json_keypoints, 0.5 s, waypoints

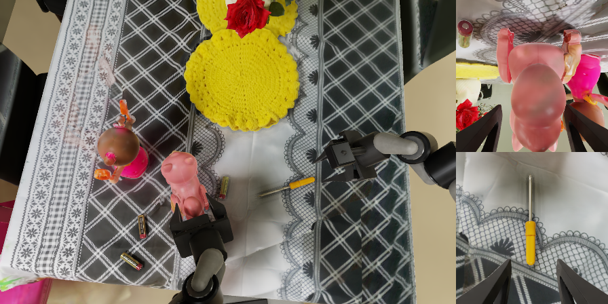R 509 -167 71, -12 63 -77, 98 18 -1, 42. L 465 114 91, 81 18 -56, -23 97 -1, 58. Base. Camera 359 96 804, 28 -8 -96, -11 -99 5
{"right": {"points": [524.0, -242.1, 163.2, 479.0, -172.5, 71.1, 539.9, -161.2, 70.6]}, "left": {"points": [367.4, 91.9, 157.9, 455.8, 151.8, 90.6, 473.5, 75.6, 91.6]}, "base": [0.0, 0.0, 0.000]}

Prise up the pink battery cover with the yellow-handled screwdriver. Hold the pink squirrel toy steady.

{"right": {"points": [524.1, -242.1, 163.1, 479.2, -172.5, 71.0, 539.7, -161.4, 70.4]}, "left": {"points": [359.5, 86.2, 144.4, 454.0, 146.8, 86.3, 471.0, 69.1, 87.3]}, "base": [-0.1, 0.1, 0.000]}
